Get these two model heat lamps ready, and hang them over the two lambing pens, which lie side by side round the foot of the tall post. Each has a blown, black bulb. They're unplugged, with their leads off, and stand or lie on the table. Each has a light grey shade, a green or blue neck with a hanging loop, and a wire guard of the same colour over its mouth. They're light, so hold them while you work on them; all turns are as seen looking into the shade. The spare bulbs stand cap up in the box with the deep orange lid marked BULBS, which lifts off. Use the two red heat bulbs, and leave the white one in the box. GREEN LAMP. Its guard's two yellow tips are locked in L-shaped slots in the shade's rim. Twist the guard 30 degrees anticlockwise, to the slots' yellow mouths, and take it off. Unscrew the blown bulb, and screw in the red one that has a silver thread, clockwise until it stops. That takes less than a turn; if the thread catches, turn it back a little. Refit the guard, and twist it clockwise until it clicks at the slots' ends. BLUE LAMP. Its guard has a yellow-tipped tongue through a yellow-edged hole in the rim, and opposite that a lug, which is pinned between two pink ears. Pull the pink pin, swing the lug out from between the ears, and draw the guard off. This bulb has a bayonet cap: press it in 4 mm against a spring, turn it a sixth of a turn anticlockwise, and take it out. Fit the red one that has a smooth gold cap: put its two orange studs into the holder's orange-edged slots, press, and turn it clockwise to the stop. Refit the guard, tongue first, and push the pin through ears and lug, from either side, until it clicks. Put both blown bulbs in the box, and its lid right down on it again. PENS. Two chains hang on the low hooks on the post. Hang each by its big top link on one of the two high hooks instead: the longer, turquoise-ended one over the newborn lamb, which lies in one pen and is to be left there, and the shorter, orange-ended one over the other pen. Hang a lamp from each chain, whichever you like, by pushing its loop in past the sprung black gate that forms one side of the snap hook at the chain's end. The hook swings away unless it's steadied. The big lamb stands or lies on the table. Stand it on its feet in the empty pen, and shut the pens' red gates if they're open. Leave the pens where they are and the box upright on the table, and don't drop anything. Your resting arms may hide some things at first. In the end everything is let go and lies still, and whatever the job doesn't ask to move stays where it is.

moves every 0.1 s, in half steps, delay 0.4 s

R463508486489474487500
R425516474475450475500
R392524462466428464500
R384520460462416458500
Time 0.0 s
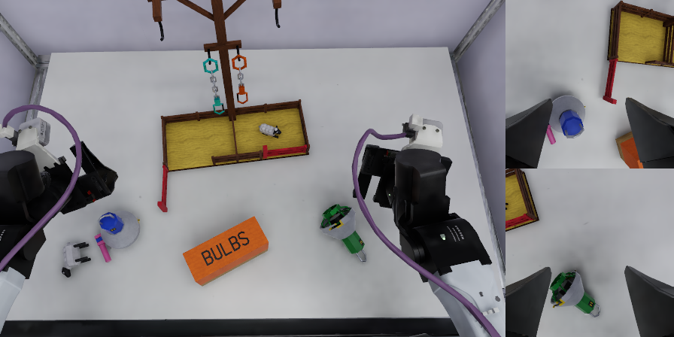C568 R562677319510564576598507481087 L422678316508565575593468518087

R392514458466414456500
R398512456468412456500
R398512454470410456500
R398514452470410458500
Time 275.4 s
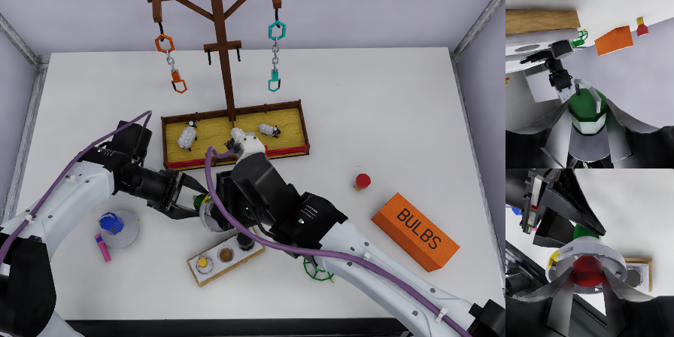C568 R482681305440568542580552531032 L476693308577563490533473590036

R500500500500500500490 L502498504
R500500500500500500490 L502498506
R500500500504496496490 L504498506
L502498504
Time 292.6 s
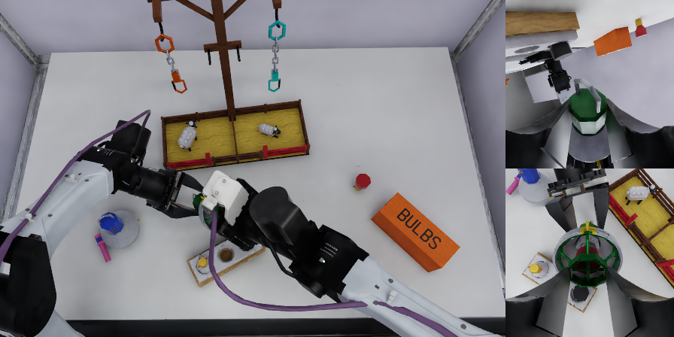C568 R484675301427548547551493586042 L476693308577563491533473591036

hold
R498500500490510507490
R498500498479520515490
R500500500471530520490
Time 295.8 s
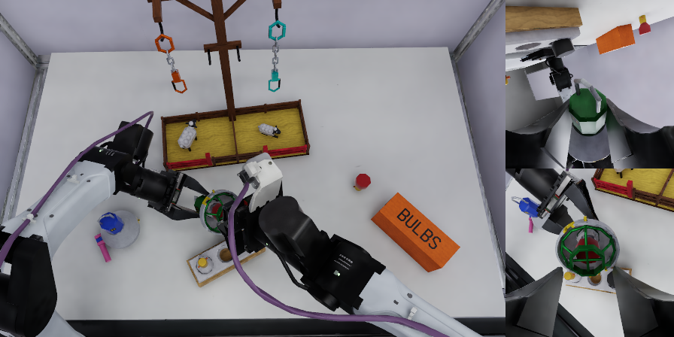C568 R489670300436548560577535553059 L477693307578562489534473590036

R456442610544486506490 L448442567603542490490
R456428612550486509495 L455446562605546492490
R462424614554488509500 L459450560604546496490
R466428616556488507500 L458454564606544498490
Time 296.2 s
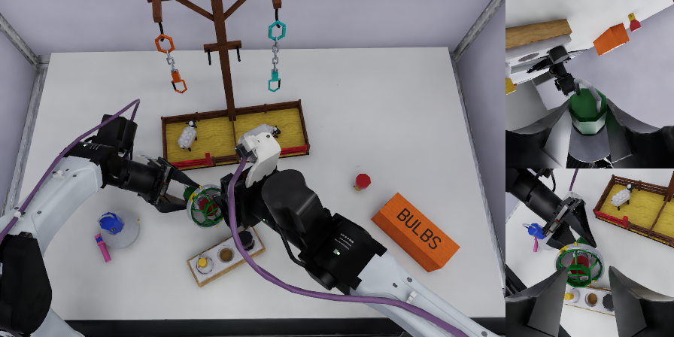C568 R486662311434541563575532558047 L470690313579561499536455581036

R472432617556490505500 L462458568608542502490
R478434619558492503500 L466460570608540504490
R472442607550492503500 L470462574610540508490
R465450594544492500500 L472462579612538510490
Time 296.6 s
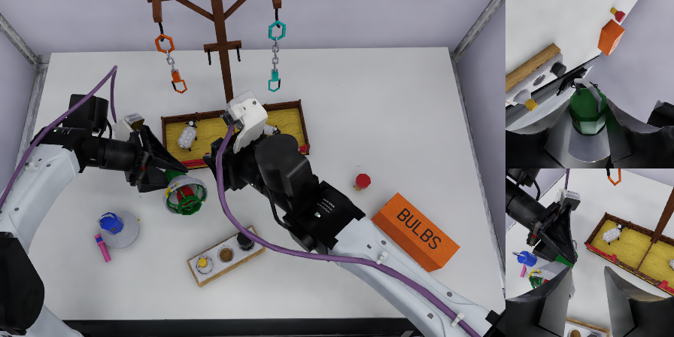C568 R481656327431528567572523565039 L462683322582556512546423545036

R450462573532494500500 L476462581613536514490
R441472561524494499500 L477464583613534516490
R458480540516496501500 L481462583615530518490
R477488523512498501500 L481458587617528520490
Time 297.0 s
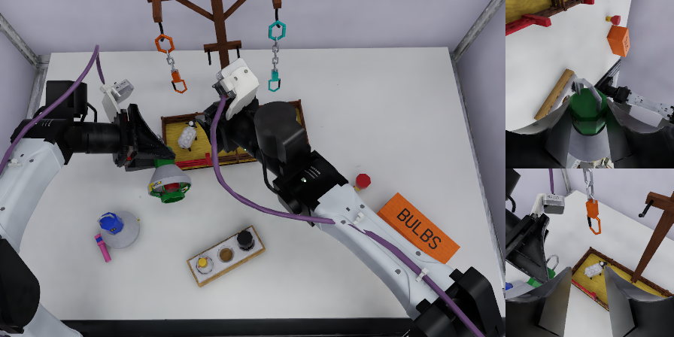C568 R477651343429514569571511570039 L456679330584549523551414498036

R490492507508498498500 L487458587619526524490
R492490504510498499500 L491462586619526528490
R490488503510496499500 L498466582619522530490
R490490501510496499500 L500466582618520532490
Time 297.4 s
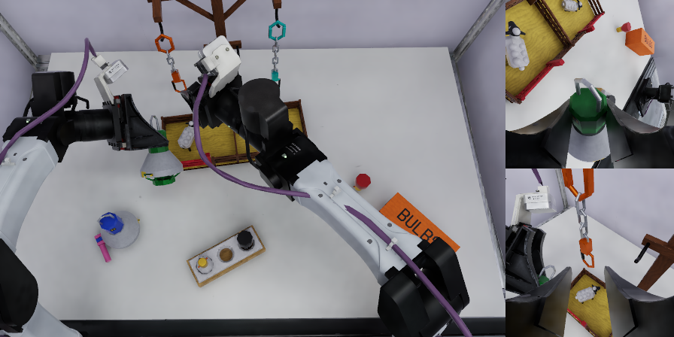C568 R471648353429508570570506571039 L453677339585542532553429453036

R490490501508496500500 L501470562591514525490
R492494502506498500500 L502470546565508518490
R494498502 L502472532541504512490
R496500500 L503482522528502508490
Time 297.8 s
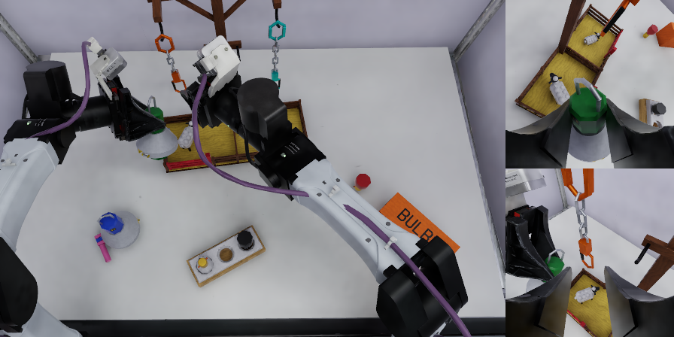C568 R471648353429508570570505571039 L451675349585533541551466421036

L505486518520502507490
L505486516518500505490
L503488514514500505490
L501492512510498503490
